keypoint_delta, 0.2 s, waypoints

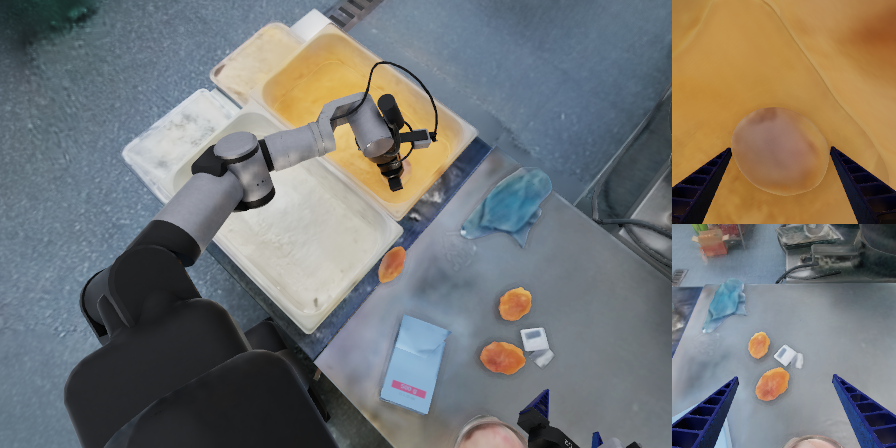R 396 670 -137, 55 58 60, 74 0 -67, 96. L 164 897 422, 41 91 8, 19 0 -98, 102. Camera 958, 0 96 28, 100 0 0

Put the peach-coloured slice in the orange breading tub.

R506525530505504495495505498 L494475502500500497497500505
